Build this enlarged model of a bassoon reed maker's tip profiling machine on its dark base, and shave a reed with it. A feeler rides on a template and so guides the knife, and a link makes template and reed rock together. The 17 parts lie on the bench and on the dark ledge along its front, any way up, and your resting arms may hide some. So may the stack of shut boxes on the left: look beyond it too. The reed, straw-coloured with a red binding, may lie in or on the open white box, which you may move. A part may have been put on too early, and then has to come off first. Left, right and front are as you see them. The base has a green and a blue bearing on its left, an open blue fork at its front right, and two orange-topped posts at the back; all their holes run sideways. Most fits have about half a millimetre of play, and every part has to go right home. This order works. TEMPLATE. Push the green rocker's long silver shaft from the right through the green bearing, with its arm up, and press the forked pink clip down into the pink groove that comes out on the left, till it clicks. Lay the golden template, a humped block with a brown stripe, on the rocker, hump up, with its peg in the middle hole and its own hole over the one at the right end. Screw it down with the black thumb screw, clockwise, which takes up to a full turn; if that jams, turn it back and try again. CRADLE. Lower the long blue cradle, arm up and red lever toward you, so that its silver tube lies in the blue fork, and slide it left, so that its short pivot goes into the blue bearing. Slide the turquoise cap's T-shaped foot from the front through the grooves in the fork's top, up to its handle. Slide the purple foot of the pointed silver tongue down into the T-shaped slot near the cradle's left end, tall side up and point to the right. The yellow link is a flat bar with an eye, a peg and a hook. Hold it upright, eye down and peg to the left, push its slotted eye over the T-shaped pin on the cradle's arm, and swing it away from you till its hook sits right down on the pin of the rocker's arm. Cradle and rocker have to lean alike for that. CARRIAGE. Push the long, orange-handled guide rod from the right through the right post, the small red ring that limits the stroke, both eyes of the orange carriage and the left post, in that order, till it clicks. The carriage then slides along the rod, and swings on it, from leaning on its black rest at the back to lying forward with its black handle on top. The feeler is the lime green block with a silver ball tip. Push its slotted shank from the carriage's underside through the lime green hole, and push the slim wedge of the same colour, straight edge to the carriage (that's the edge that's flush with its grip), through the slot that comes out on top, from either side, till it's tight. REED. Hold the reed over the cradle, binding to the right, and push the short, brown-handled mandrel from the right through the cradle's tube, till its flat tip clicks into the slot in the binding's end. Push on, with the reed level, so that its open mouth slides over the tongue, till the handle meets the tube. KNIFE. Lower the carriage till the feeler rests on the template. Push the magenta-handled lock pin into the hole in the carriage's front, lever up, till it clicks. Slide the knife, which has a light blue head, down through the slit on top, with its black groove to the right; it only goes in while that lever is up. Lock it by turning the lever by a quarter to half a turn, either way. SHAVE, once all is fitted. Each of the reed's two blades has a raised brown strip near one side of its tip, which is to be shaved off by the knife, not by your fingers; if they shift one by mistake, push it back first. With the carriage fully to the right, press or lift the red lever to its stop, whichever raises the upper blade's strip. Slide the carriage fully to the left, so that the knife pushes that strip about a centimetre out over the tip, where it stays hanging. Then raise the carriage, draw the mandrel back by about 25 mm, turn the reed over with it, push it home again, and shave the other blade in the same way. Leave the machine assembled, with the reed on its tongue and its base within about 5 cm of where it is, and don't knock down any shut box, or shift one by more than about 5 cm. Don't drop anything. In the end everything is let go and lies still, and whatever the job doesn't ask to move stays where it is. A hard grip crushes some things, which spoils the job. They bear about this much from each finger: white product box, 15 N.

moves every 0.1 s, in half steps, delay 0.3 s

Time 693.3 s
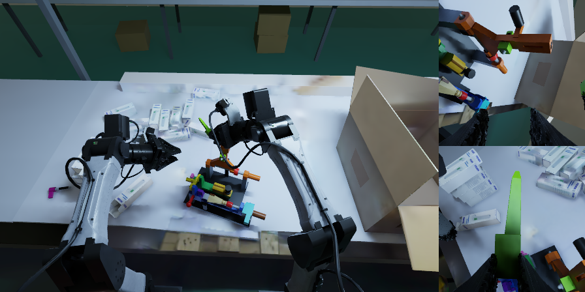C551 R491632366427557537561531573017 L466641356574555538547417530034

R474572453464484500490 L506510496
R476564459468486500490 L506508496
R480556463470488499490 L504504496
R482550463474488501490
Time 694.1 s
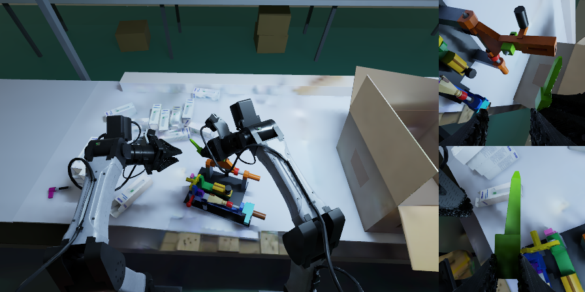C551 R485645358425563518555544571017 L466643357574556537546418533034

R486538465476490501490 L500496498
R488536467478492501490
R488530469480492503490
R490526468482492503490
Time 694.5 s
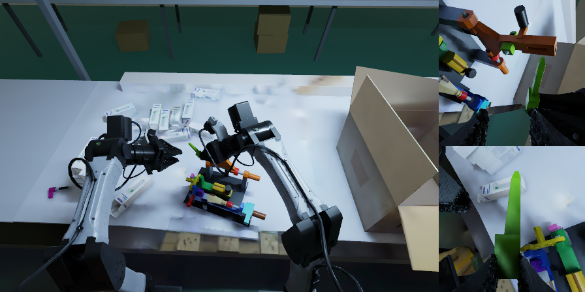C551 R484648357425565515554546570017 L466643357574556537546418533034

R491522470484492503490
R491522470484492503490
R491522470484492503490
R491522470484494503490
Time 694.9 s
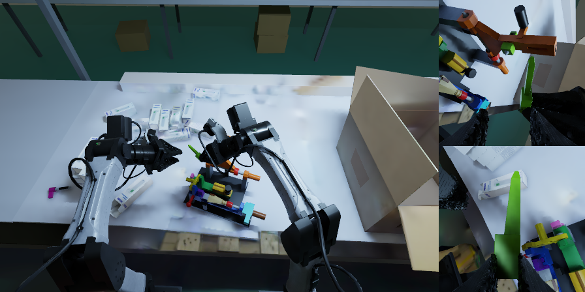C551 R484649356425565513554548569017 L466643357574556537546418533034

R493518474486494501490
R495508484490496500490
R498500492
hold
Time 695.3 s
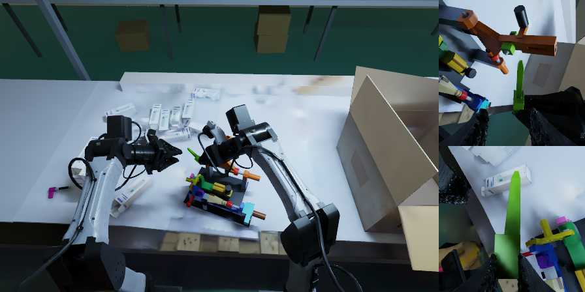C551 R483652354425565509552551568017 L466643357574556537546418533034

R500496502
R500494502
R500494504
R500494504
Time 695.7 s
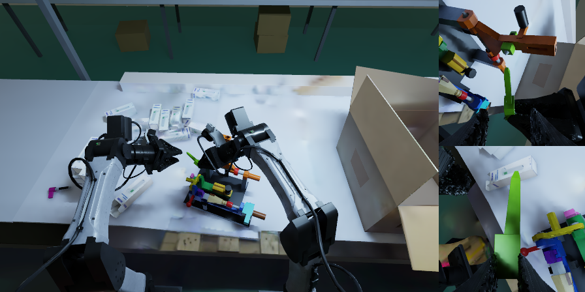C551 R482653352424565505551554567017 L466643357574556537546418533034

R500494504
R500494504
R500494504
R500496502
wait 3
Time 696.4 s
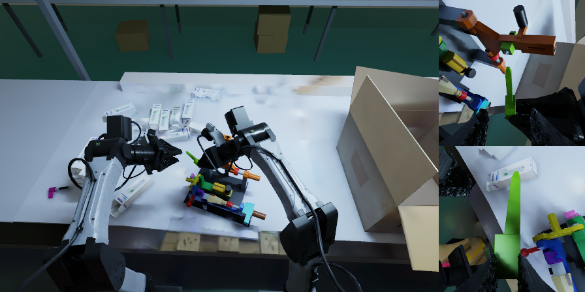C551 R482652352424565505551554567017 L466643356574556537546417533034

L516510509498496500500
L531520515496492498500
L533522518496490498500
L527524523496490498500
L517520529498490500500
